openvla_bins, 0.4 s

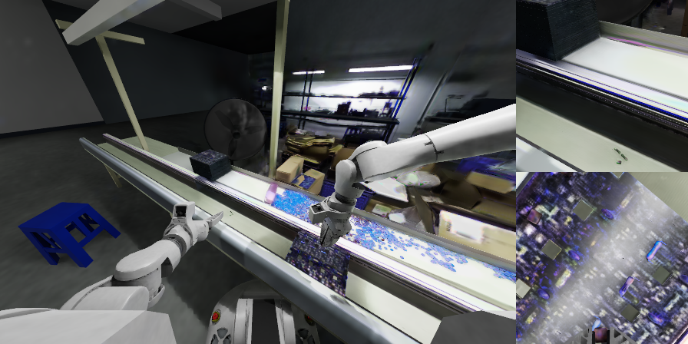R 265 285 577, -2 85 52, -10 -52 85, 8. L -214 174 598, 0 -6 100, 100 0 0, 118. Base. Camera 709, 0 -86 -51

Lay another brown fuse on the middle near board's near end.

105 145 98 128 176 158 0 128 128 128 128 128 128 252 128 128 128
